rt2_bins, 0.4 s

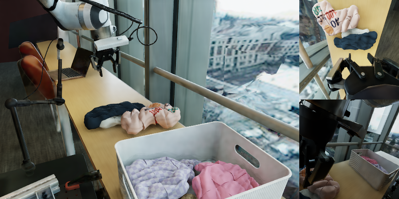R 493 564 244, 10 14 -99, -98 -13 -12, 63. Camera 295 -420 527, 35 85 -39, 92 -38 0

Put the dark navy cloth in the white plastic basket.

0 128 143 128 129 126 134 71
